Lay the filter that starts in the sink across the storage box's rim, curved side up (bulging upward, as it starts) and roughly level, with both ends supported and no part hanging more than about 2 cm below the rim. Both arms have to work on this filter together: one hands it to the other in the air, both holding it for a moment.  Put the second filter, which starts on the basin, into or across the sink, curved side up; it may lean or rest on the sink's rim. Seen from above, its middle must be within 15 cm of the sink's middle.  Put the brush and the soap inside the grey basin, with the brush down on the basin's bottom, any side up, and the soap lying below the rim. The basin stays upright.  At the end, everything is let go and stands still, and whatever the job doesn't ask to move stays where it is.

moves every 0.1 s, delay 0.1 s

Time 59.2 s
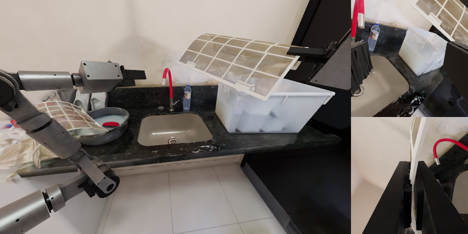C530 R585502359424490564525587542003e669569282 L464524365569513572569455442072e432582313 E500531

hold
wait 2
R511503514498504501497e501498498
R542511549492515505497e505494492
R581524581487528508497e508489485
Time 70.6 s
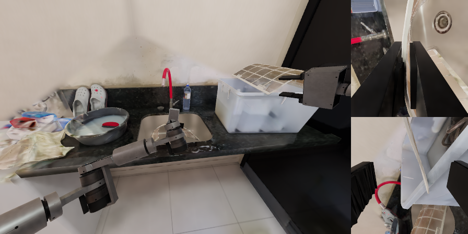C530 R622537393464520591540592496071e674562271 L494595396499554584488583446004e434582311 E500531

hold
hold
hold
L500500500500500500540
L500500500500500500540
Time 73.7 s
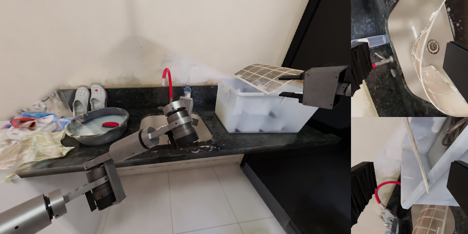C530 R622537393464520591540592496072e674562271 L511576373518561577478579443072e442574309 E500531

hold
hold
hold
hold
hold
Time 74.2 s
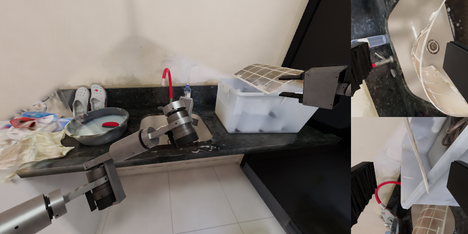C530 R622537393464520591540592496072e674562271 L511576373518561577478579443072e442574309 E500531

done
